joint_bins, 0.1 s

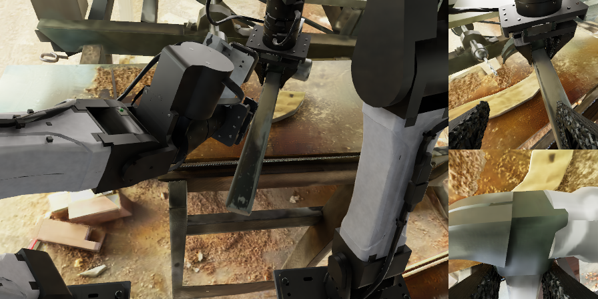R joints 12 113 99 -78 2 34, 362 -149 131, -2 -4 -100, -38 -92 4, 37. L joints -54 73 38 7 -20 -4, 273 -56 183, 76 -47 -45, -56 -82 -9, 66. Camera -84 1 549, 57 -9 -82, -8 -100 5

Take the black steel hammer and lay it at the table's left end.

132 128 130 128 129 138 0 128 129 129 128 129 128 177
